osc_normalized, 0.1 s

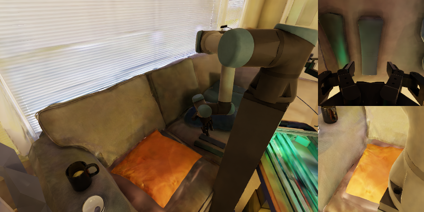R 280 -227 98, -40 -15 -90, 15 -98 10, 61. Camera -75 672 907, 59 -60 -55, -72 -70 0

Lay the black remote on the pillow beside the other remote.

[0.003, 0.000, 0.012, 0.000, 0.000, 0.000, -0.44]
